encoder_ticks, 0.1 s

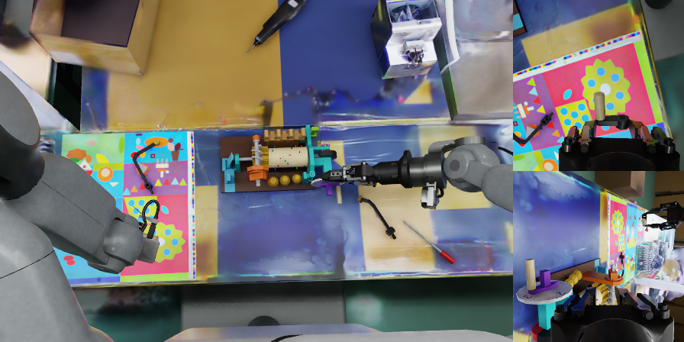R joints 20 24 -101 91 -56 30 33, 383 -139 159, 9 86 -50, -3 50 86, 29. L joints 127 72 -27 -127 -59 22 -16, 253 296 105, 11 9 -99, -96 27 -9, 48. Camera 136 23 1135, 26 -1 -96, -3 -100 0
2277,2323,900,3078,1408,2391,2427,29,3496,2864,1737,601,1372,2293,1865,48

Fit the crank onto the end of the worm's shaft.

2277,2323,900,3078,1408,2391,2427,30,3491,2871,1735,571,1430,2296,1810,5
